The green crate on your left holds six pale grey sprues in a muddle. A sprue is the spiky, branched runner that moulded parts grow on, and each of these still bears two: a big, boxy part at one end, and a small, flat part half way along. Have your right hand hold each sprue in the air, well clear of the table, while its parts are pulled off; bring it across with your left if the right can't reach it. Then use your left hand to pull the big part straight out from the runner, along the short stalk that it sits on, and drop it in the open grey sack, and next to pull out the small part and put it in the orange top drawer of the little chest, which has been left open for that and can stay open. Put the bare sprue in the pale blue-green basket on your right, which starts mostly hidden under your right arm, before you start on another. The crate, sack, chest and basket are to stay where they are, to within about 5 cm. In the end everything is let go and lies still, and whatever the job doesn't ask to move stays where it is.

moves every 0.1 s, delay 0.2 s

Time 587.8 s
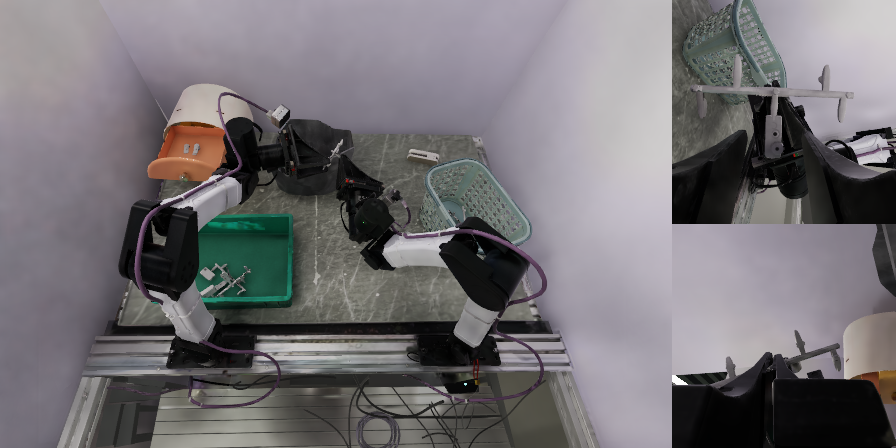C559 R514642385499484599467593515004 L503642380596502527511407466048

L500501499499500500460
L500501499499500500460
L500500499499500500465
L500501499499500500488
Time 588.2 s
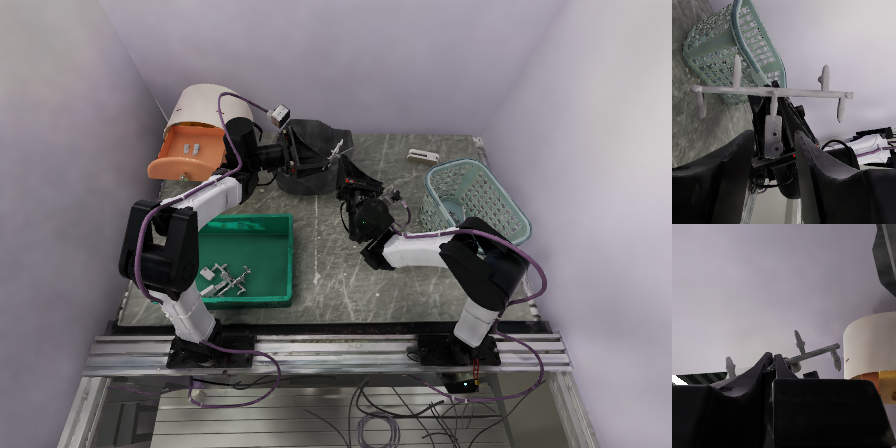C559 R514642385499484599466593515004 L503642380596502527511407466025

L500501499499500500488
L500501499499500500488
L498501497
L497501495500501500490
L494502491
L492504487
R499501500 L487510480499501501490
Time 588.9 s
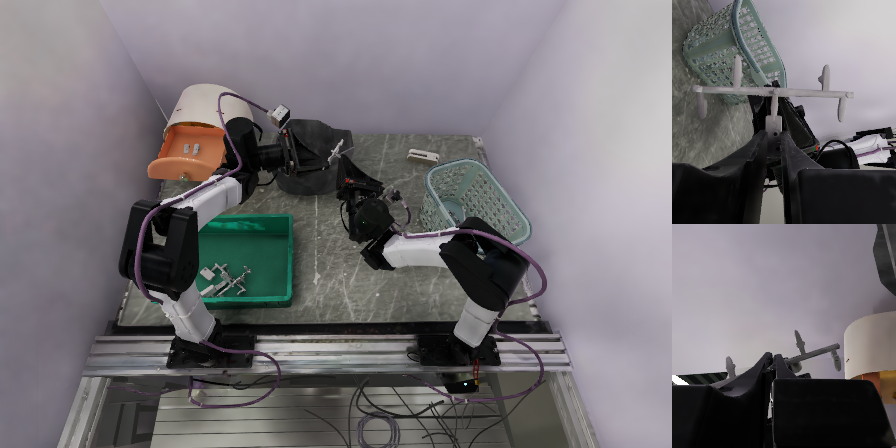C559 R514642385499484599466593515004 L503642380596502527511407466013

R499499500501499500496 L484515474497502503490
R497502499500495494496 L475522473495501511490
R499507500498492488496 L468531473493500518490
R514518497494485475496 L449529479492496530490
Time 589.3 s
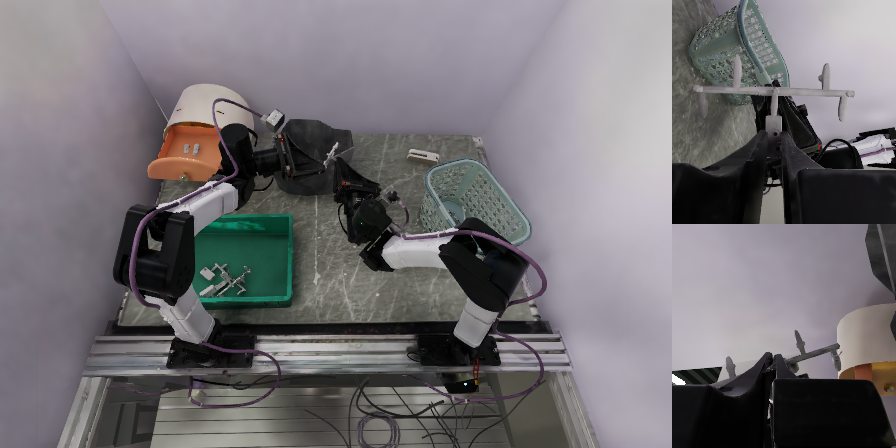C559 R510644384494485599468594512004 L500643378595502531513407466013

R530527493491480463496 L433523485493491539490
R565520490491478455496 L411505506499483547490
R573515482491471450496 L393490523506477555490
R571513472491464446496 L386486525507475561490
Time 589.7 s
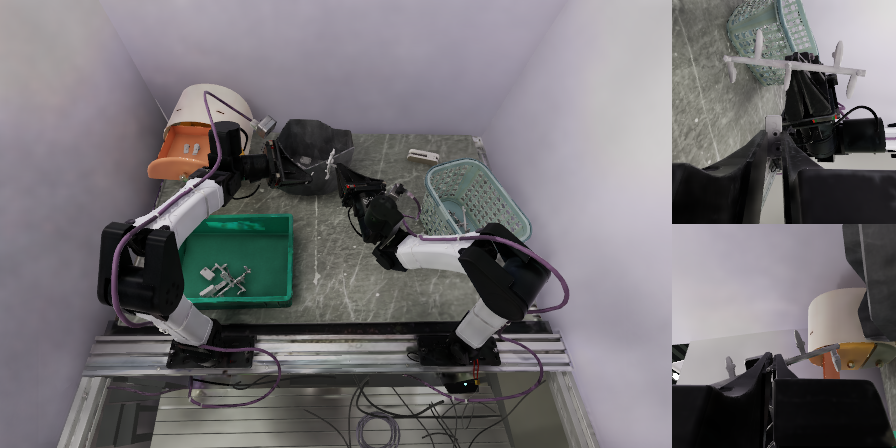C559 R520646384478494597491600504004 L487648377589527537539412471013

R571517469491462444496 L383490523505475564490
R572526470488463441496 L386506522499475561490
R572522471488463441496 L393522521493476556490
R573520471488464441496 L399527524491477550490
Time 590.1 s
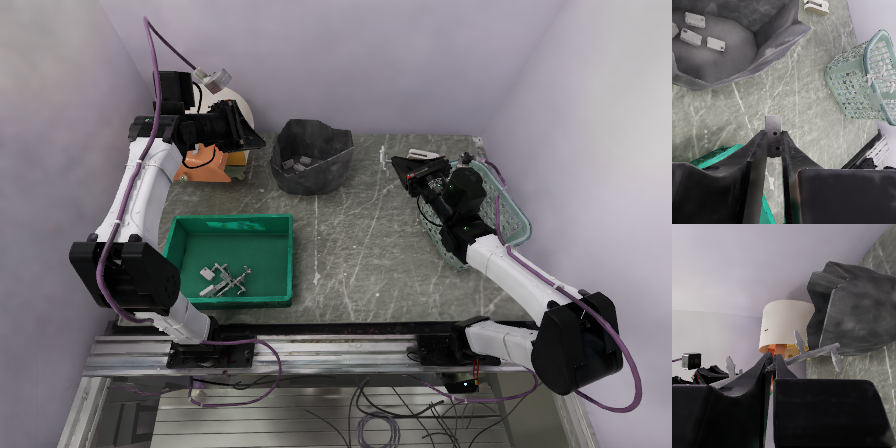C559 R547638382464508593531595504004 L460633389558551564579445473013

R575519472488466442496 L401517529495478546490
R572530477486468443496 L411515532498481539490
R573539481484470443496 L421517535501483533490
R567546485484471445496 L440527533501488523490
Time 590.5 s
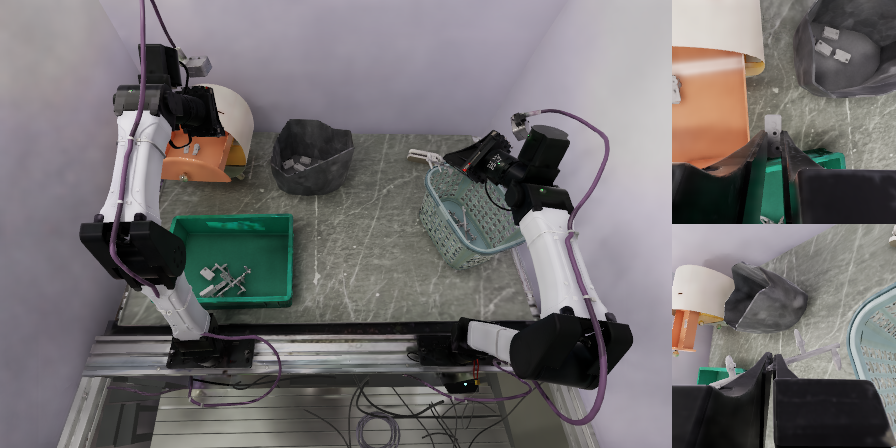C559 R576634380460535585576565509004 L434638401514569571599486494013

R562549490486472446496 L455532534503492516490
R548555494489477455496 L469539526502495510490
R537558499493481463496 L479546518499497506490
R525563501496487475496 L485541510498498504490
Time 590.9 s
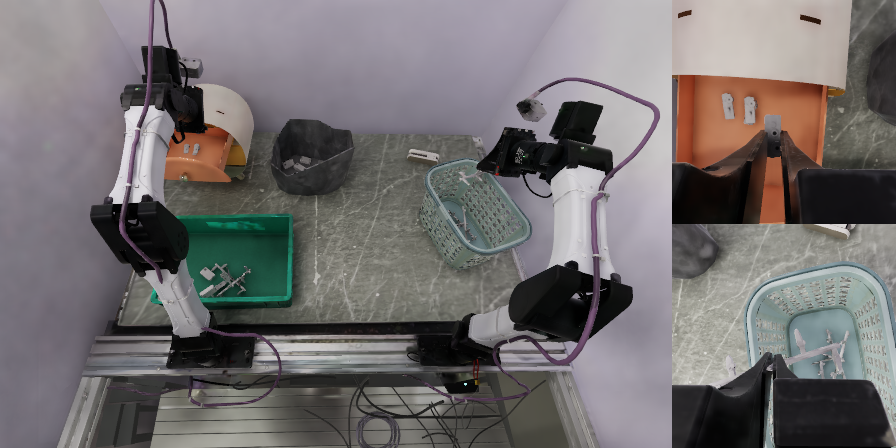C559 R596642380469563572595521522004 L420647410492570571600507504013

R517571504498491484496 L488533506498499503490
R510576504498495491496 L489521502
R506571504501496494496 L490513501
R504562505502497496496 L490507500
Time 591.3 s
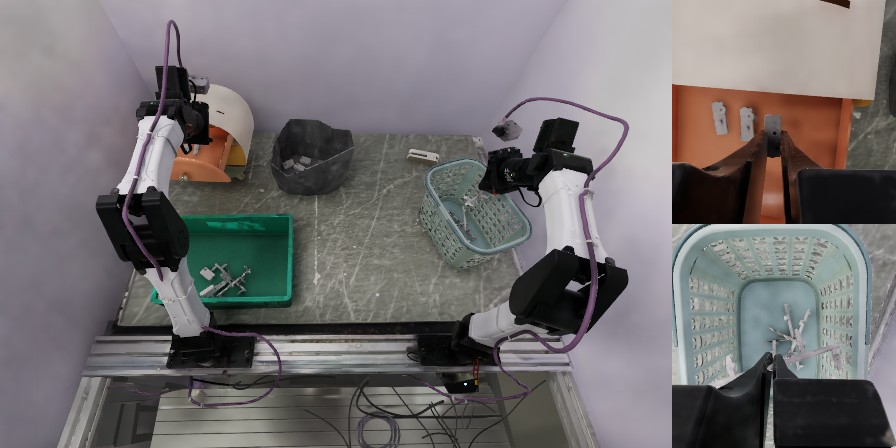C559 R602664378476575562594502534004 L418660412490573568599510505013

R503556504502498497496 L490502500
R502547504501498498496 L490498500
R501544502500498499496 L490498499
R499539499498498500496 L491499498
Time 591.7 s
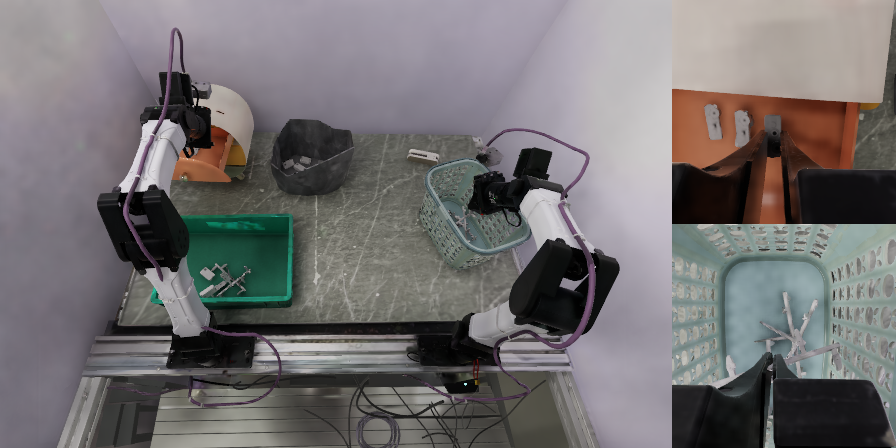C559 R603679376477576561594500535004 L418662412490573568599510505013

R498534496497498500496 L491499498
R498524497 L492499498
R499518498 L494498498
R499515497 L497496499
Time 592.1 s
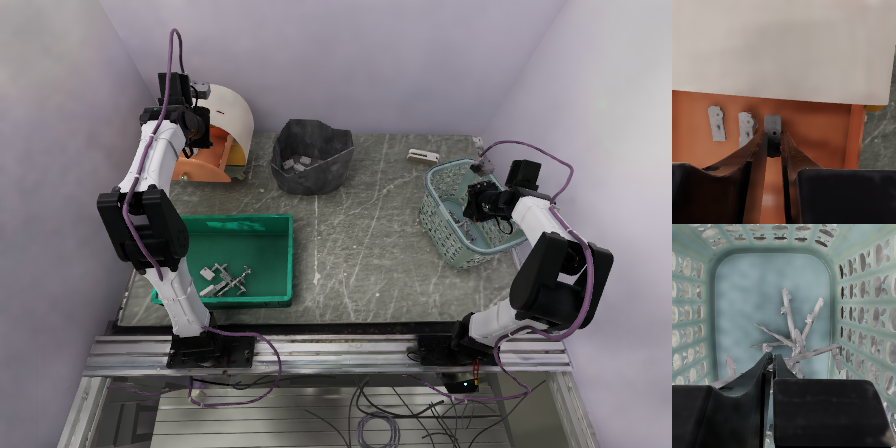C559 R603688376477576561594500535004 L416663412488573568599511505013

R498515496497499501496 L500496499
R498516495497499501496 L501496499
R498516495496499501496 L501496499
R498514495497499501496 L501496499
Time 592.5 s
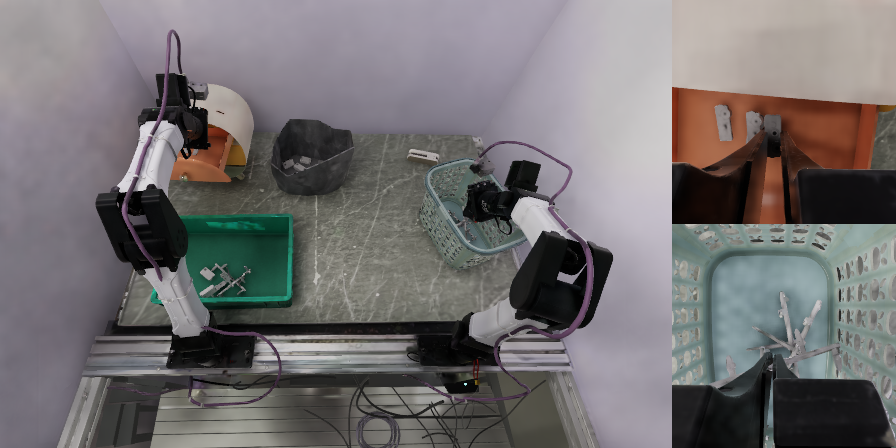C559 R603688377478576562594499535004 L415663412488573568599512506013

R498509497 L501495499
R499503499 L501496500
L501498500
R500498501
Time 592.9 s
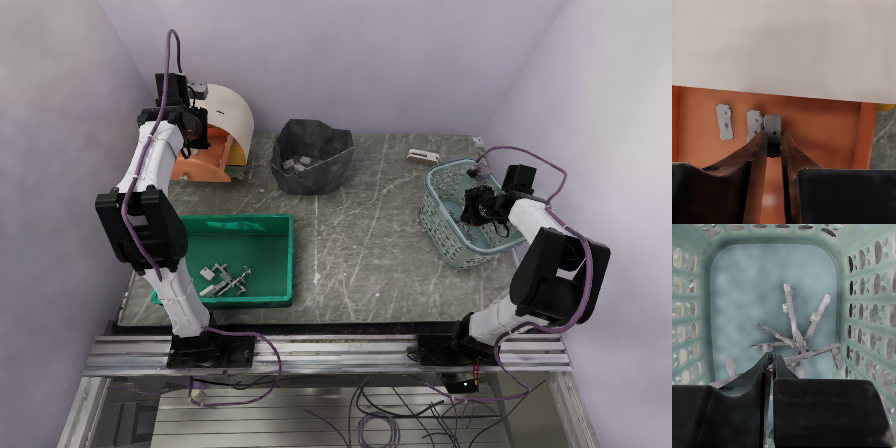C559 R603692376477578559594501535004 L415662412488572568599512506013

hold
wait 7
R499499500500499500526 L500500500499500499526
R499499500500499500526 L500500500499500499526
R499499500500500500523 L500500500499500499524
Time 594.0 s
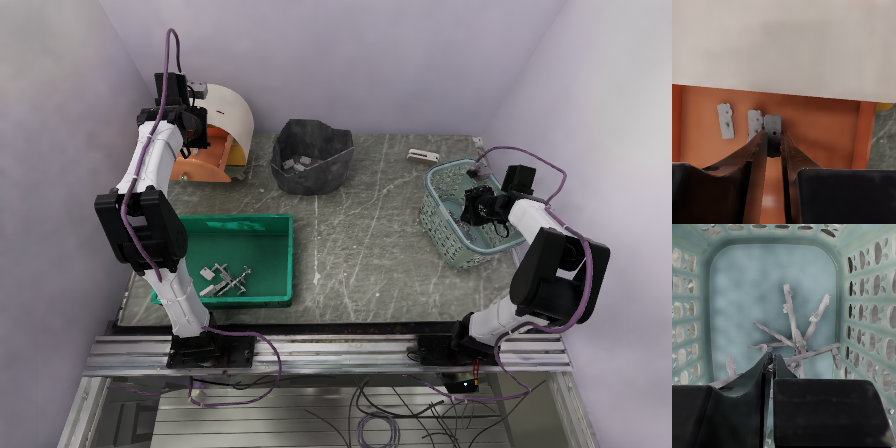C559 R603692376477577559593501536005 L415662412488572568599512506014

hold
hold
L500502500
L500504500
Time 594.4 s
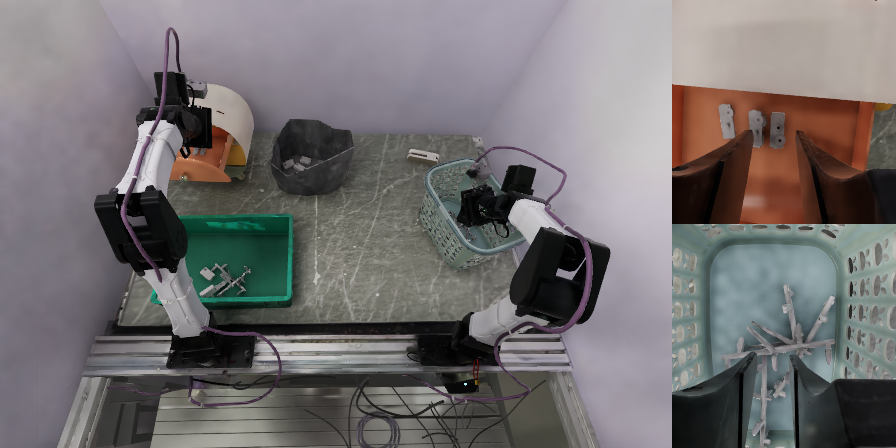C559 R603692376477577559593501536029 L415661412488572569599512506038

R499488497498500501500 L501494493496500500500
R498477493496500502500 L502485487494500499500
R497457492495500502500 L506471475492503498500
R497439494497500502500 L511464464489506498500
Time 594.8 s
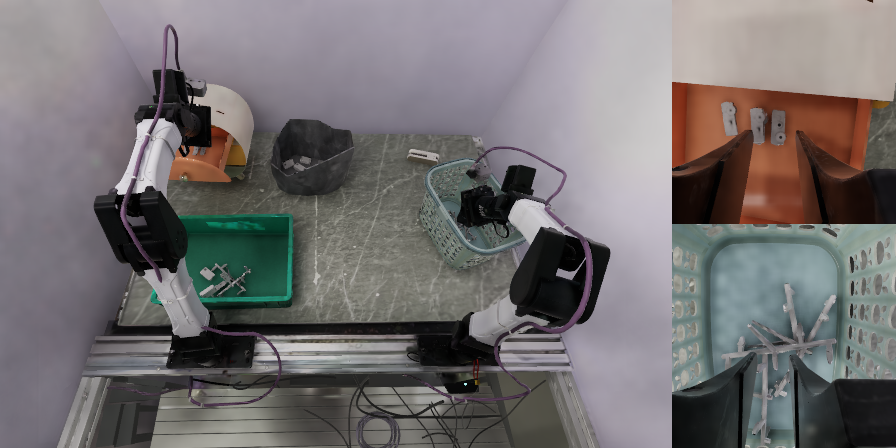C559 R602692374476579557593503536029 L415657411488572568599512506038

R491425494498500503500 L519464447484512496500
R485422490498500506500 L526464433479518495500
R470428484497499512500 L531477430477525494500
R457435480495499517500 L533491430476530493500
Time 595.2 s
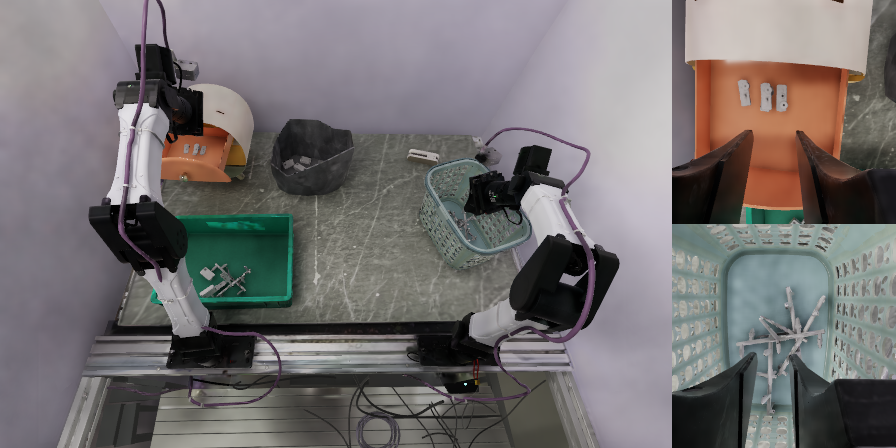C559 R602672376476578558593502536029 L418640402492575566599511500038

R439450475494498522500 L534515434475533494500
R427459475494497525500 L534528437476534494500
R419469476495497526500 L533542435476533494500
R416473481497498525500 L534544430479532493500
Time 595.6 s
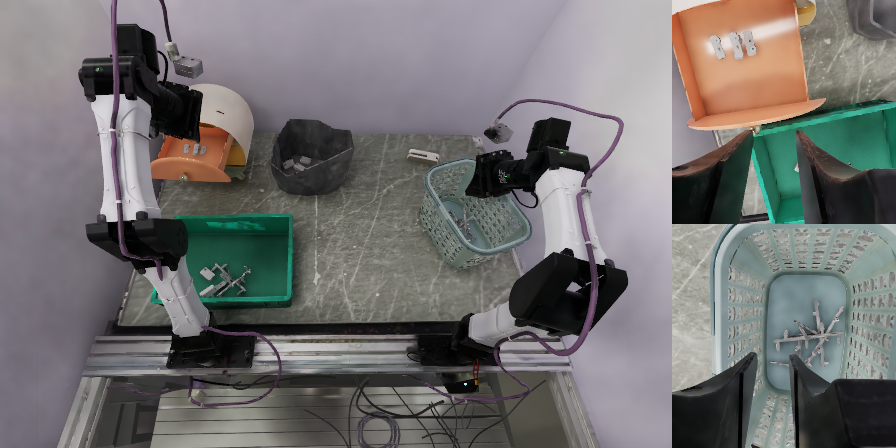C559 R592656373465574557591513539029 L424634387508583555597506477038

R413482482497499525500 L533547432483530493500
R411491483497499524500 L532550440487528493500
R410495486497499524500 L531560452489526493500
R410494489498499524500 L530569462491525493500
